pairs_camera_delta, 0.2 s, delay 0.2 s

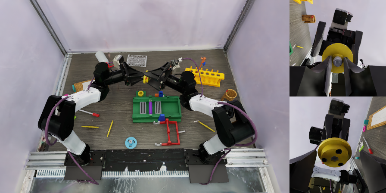R 17 -93 847, -85 -47 24, 10 31 95, 87. L -13 -102 848, 94 -31 17, -2 -52 -86, 23. Camera 950, -3 -50 -87

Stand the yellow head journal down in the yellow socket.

R: position x=-2 y=-4 z=-6 rotation rx=+1.4 ry=-0.4 rz=+0.4 grip=+1 | L: grip=-13
